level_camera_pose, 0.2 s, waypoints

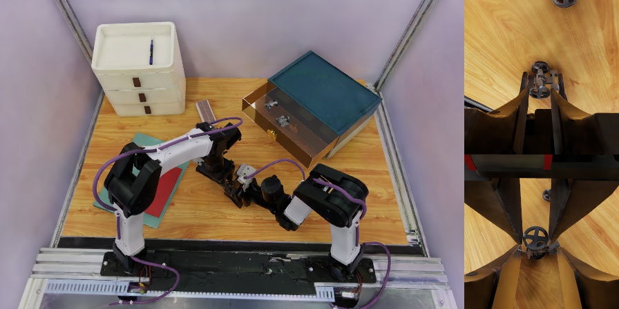R -13 931 416, -82 26 51, 52 -2 85, 45. L -31 904 424, 1 100 1, 53 -1 85, 24. Camera 957, -1 86 51, 100 1 0
R497733354418526551552498585045 L492726356501600501553499585024

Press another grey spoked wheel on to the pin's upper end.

R497733354418526551552498585039 L492728356501600501552499585018
